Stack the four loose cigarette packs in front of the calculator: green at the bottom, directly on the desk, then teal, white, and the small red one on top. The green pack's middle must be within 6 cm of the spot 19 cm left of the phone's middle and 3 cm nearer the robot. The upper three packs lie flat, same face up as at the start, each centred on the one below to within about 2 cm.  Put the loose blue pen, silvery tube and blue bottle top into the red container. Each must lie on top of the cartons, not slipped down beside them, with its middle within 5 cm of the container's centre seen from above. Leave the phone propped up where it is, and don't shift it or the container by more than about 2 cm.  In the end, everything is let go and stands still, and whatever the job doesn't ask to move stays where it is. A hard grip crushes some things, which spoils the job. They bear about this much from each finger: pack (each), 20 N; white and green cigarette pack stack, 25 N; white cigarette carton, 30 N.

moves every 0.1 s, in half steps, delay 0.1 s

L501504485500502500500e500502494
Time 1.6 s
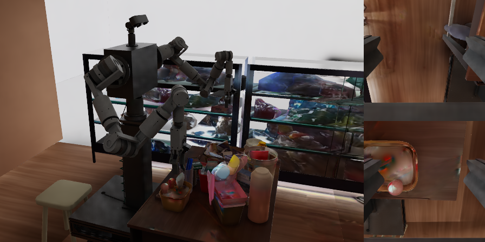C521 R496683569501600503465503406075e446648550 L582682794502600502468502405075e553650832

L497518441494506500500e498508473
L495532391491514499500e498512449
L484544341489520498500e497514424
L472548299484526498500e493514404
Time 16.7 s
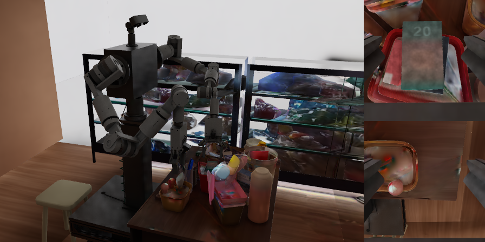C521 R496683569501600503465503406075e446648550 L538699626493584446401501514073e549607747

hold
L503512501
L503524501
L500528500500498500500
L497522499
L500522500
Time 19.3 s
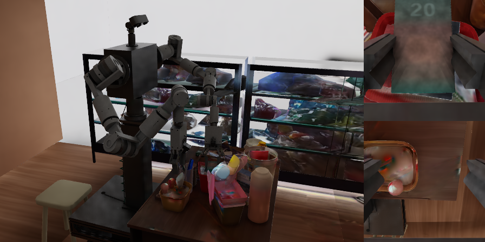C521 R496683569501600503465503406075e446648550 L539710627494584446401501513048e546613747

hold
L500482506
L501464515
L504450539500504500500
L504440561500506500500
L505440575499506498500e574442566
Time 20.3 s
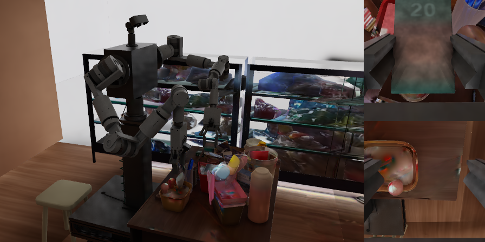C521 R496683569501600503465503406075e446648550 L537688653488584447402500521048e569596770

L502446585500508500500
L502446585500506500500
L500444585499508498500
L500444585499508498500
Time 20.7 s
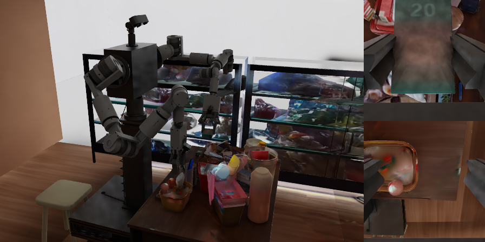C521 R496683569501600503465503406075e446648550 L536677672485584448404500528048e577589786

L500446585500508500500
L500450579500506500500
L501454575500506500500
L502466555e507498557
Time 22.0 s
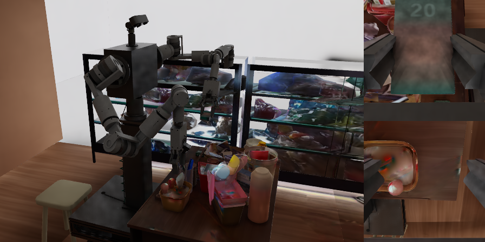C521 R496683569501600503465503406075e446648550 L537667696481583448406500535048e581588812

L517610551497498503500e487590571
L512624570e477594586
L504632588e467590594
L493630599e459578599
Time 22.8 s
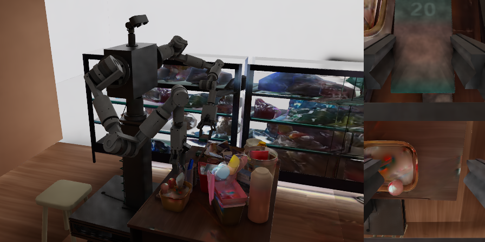C521 R496683569501600503465503406075e446648550 L537715730481583448406500535048e569619845

L481536546502502499500e481510533
L492514518e492504512
L500502504
hold
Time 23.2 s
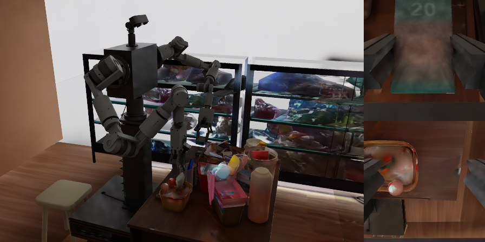C521 R496683569501600503465503406075e446648550 L534721738481584450407500536048e565621852

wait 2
L500512500
L502524499
L500528500
L497526499
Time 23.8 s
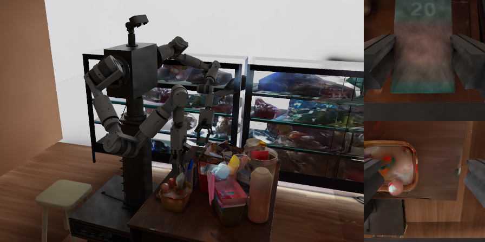C521 R496683569501600503465503406075e446648550 L534725738481584449406501535048e564623852

L498516501
L500516500
L500524500
L498528501e487524501
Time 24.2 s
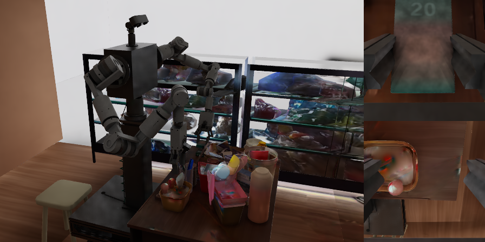C521 R496683569501600503465503406075e446648550 L534729738481584449406501535048e563625851

L500528500e485524501
L498518501
L498512501
L500514500
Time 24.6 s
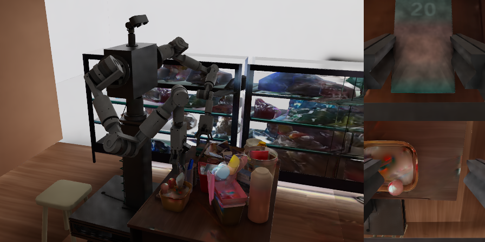C521 R496683569501600503465503406075e446648550 L534734738481584450407501536048e561629851

L500512500
L500508500
L500506500
hold
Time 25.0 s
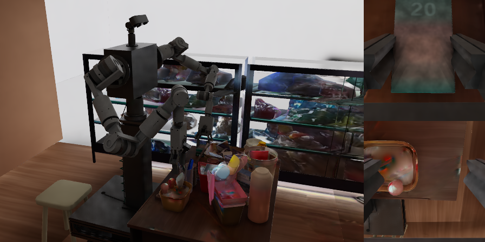C521 R496683569501600503465503406075e446648550 L534736738481584449406501535048e561629851

L500500500500500500509
L500500500500500500509
L500500500500500500525e491508505
L500500500500500500521e491510505
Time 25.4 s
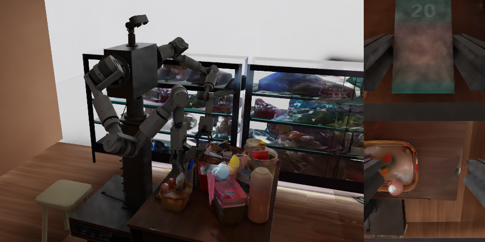C521 R496683569501600503465503406075e446648550 L534736738481584449407501536060e561630851

L498498501501500502514
L500494500
L500476496
L496458491
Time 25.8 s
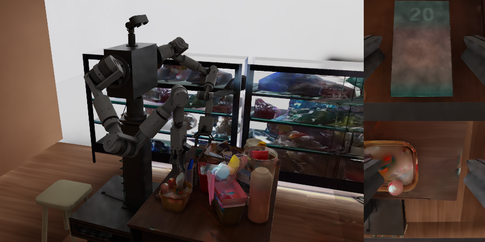C521 R496683569501600503465503406075e446648550 L533735737480584449407500536073e561630851

L498432484
L498410477
L504404464501500497500e516488481
L508406454e522494462
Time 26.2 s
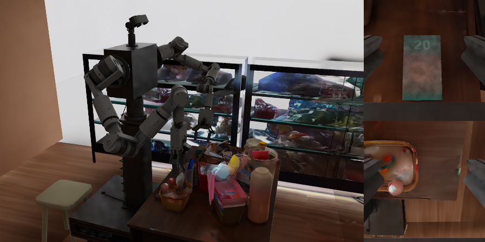C521 R496683569501600503465503406075e446648550 L534717733482585450406500535073e565625847

L514418437506500498500
L520428424509498496500
L524434416507498497500
L525438413507500497500
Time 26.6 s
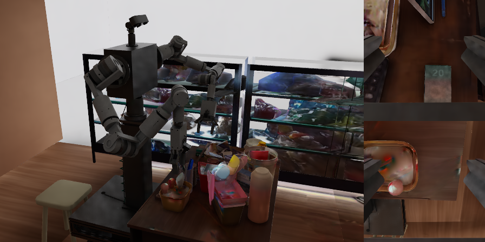C521 R496683569501600503465503406075e446648550 L537703720484587454406500533073e571622833

L524438412509500496500e520482383
L522438412509500496500e513476382
L518440414510500498500
L520440413510500498500
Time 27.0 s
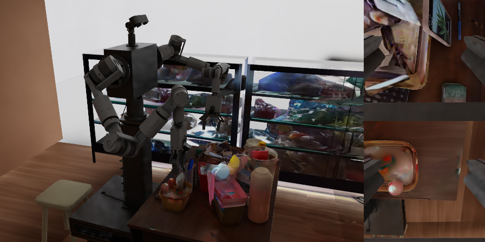C521 R496683569501600503465503406075e446648550 L544690701487591460405501531073e575616808

L518440414508500499500
L518440414508500499500
L518442418509500496500
L512446425510500498500
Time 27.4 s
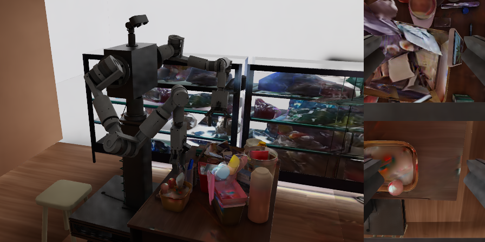C521 R496683569501600503465503406075e446648550 L552676680491594467404501529073e574603784

L505460445506500500500
L499472464
L494488483
L490498497
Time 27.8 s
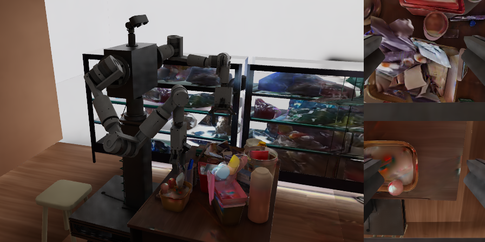C521 R496683569501600503465503406075e446648550 L554670671493595469404502528073e571597772

L488500502
L491500504
L490502502
L488502502
L493500503
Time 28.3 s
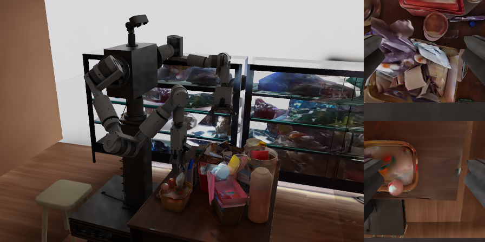C521 R496683569501600503465503406075e446648550 L554670671493595469404502528073e570596771

hold
hold
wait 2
R516508524502502499500e516506515
R556524590504506500500e557518555
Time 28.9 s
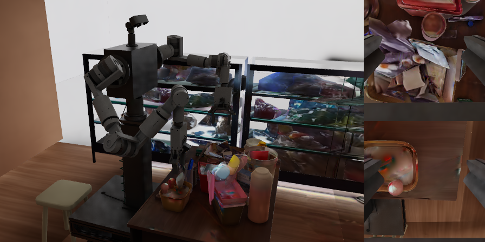C521 R497683569501600503465503406075e448648553 L553670671492595469404501529073e570597771

R595532665503506501500e605520601
R612524714499504498500e629508637
R606506723493502494500e625492649
R583492691489500489500e602478632
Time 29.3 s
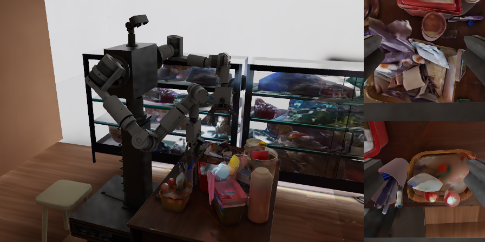C521 R516689605501600503459503409075e466651572 L553670671492595470404501529073e570597771

R548490621490498491500e559482587
R517494545496498495500e522492535
R501500508
hold
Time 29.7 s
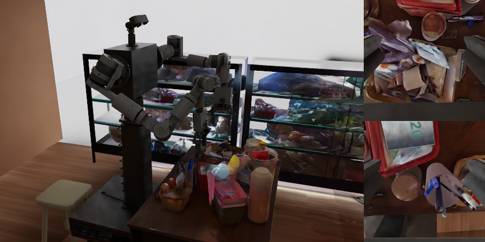C521 R525688627507600498460501408075e479648589 L553670671492595470404501529073e570597771

hold
hold
R517506504e504500509
R553528514504502500500e504504528
R583554515e503510546
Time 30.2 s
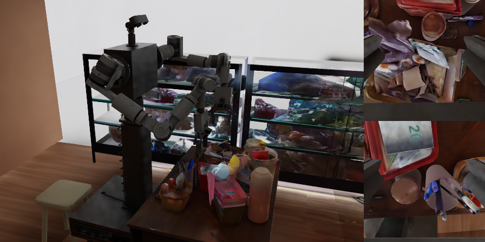C521 R528689627507600498459501409075e479648591 L553670671492595470404501529073e570597771

R587574510e502512555
R567576502496500501500e500510551
R538554498e498506535
R513522501e499504513
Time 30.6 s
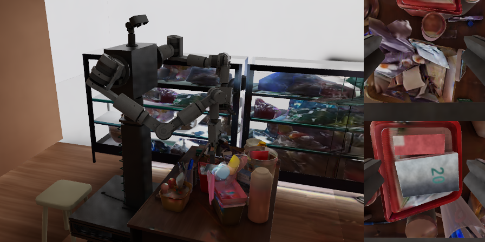C521 R544703628506600498459501409075e479650600 L553670671492595470404501529073e570597771

R501504502
hold
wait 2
R507510497500498500500
R513520495
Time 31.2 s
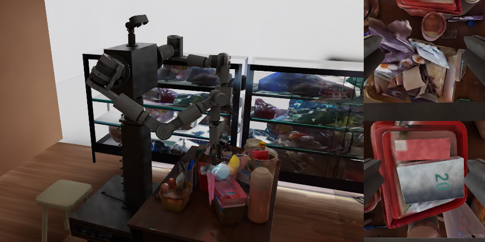C521 R546706629506600498459501409075e479650602 L553670671492595470404501529073e570597771

R515522494500496500500
R516520496
R518520495499498498500
R511516496
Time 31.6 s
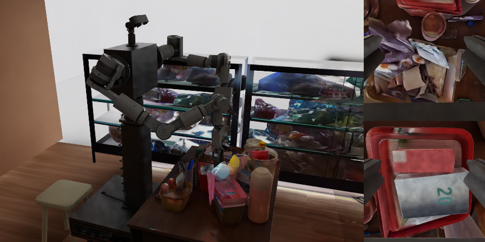C521 R548710628506600498461501408075e479650602 L553670671492595470404501529073e570597771

R504512499
R500514500
R500516500e494506513
R500516500e495506515
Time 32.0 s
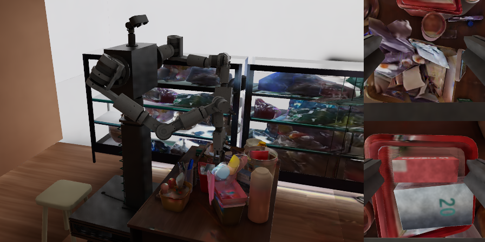C521 R550713627507600498462501408075e479651602 L553670671492595470404501529073e570597771

R499516503
R500514500
R500512500500498500495
R500510500500498500495
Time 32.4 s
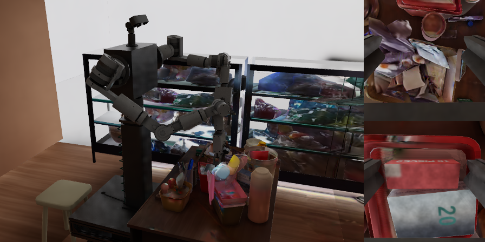C521 R550716627507600498462501408074e477652603 L553670671492595470404501529073e570597771

R500506500500500500495
R500500500500500500495
R500500500500500500495
R500500500500500500495
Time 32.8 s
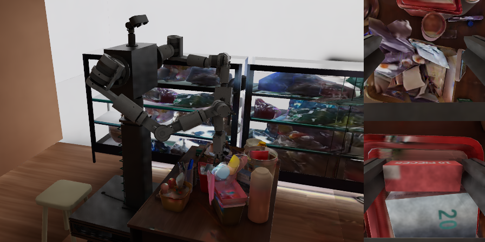C521 R550717627507600498462501407066e477652603 L553670671492595470404501529073e570597771

R500500500500500500495
R500500500500500500495
hold
hold
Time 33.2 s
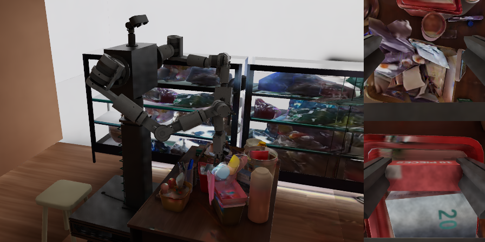C521 R550717627507600498462501407059e477652603 L553670671492595470404501529073e570597771

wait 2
R500494500
R501488502
R501478502
R500470500
R501468497
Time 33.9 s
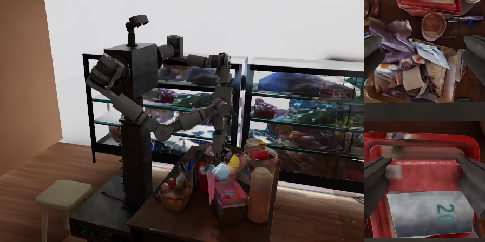C521 R549714627506600498463500407059e478652603 L553670671492595470404501529073e570597771

R500470500
R501484502e504496511
R500496500e502500512
hold
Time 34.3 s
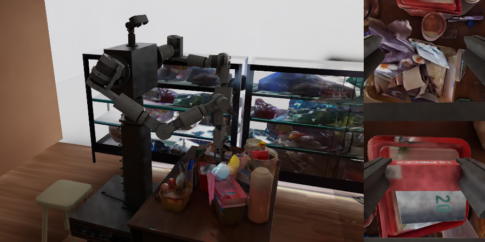C521 R550709627507600498462501407059e479650604 L553670671492595470404501529073e570597771

hold
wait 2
R492500501500498500500
R484500502500496500500
R477502502500494500500
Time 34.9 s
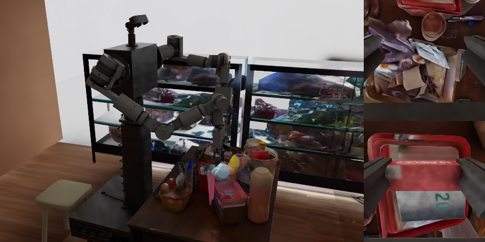C521 R549709627507600498463501407059e478651604 L553670671492595470404501529073e570597771

R472502504501494502500
R482502505
R484502502500496500500
R475500503500494500500
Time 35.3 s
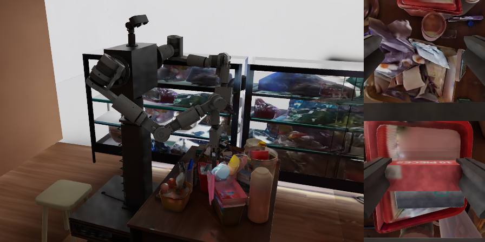C521 R544709629507600499467501406059e476653603 L553670671492595470404501529073e570597771

R484502502
R486502503500496500500
R482500503499494498500
R485504501
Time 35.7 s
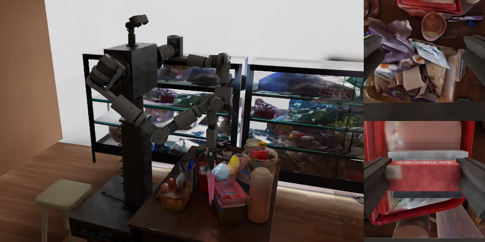C521 R540709629507600499470501405059e474655603 L553670671492595470404501529073e570597771

R492510501
R496510500
R500506500
R500504500
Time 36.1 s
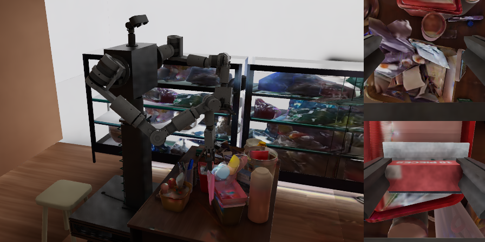C521 R538711629507600499471501404059e472657602 L553670671492595470404501529073e570597771

hold
R500502500500500500511
R500500500500500500511
R500498500500500500512
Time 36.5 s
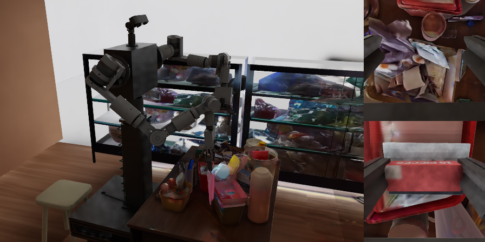C521 R538711629507600499471501404067e472657602 L553670671492595470404501529073e570597771

R500500500500500500507
R500498500
R500494500
R500474500
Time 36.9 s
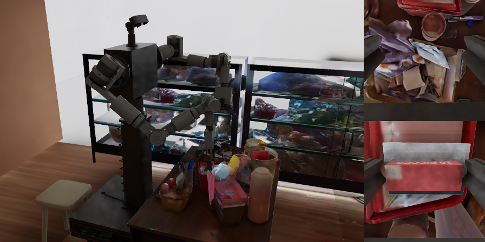C521 R538711629507600499471501404073e472657602 L553670671492595470404501529073e570597771

R499456503
R480442516498496494495
R461434528495494487495
R461452528498496488495
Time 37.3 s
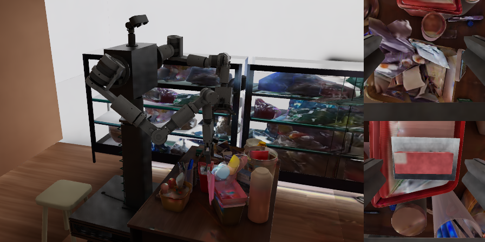C521 R536701631511599497473500404070e473656602 L553670671492595470404501529073e570597771

R470474522499496492495
R485488510498498494495
R496498501499500498495
R498500501500500500495
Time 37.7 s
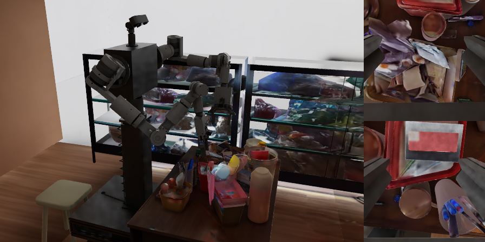C521 R531695634516599496475501403062e471658604 L553670671492595470404501529073e570597771

R500500500500500500495
hold
hold
hold
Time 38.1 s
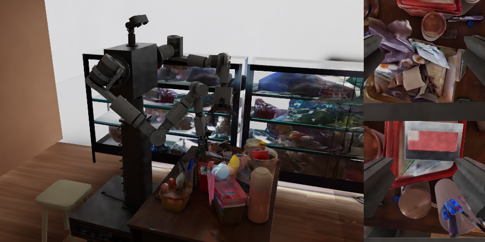C521 R531696634516599496475501403057e471658605 L553670671492595470404501529073e570597771

R483510524501500502500e496506512
R440534579501498508500e480520542
R393552635502496512500e463532572
R364552659502494512500e450534583
R367538641502494510500e451528579
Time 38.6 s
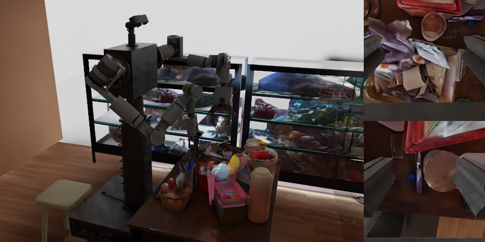C521 R515703654510599497475500403057e466662614 L553670671492595470404501529073e570597771

R409520593502496506500e464516552
R463508538e486506520
R494502507
hold
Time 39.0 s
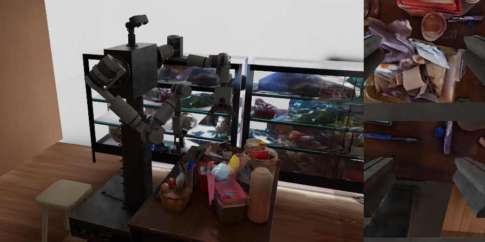C521 R499707671507600499478500402057e459666623 L553670671492595470404501529073e570597771

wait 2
R501530487e485512478
R497600454e452534431
R483648427e421544395
R474622433e431532415
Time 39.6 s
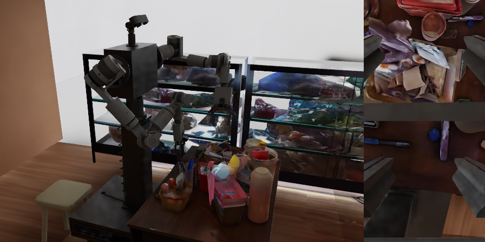C521 R499721665508600499477501403057e454669616 L553670671492595470404501529073e570597771

R486554469e467512463
R496510495
hold
hold
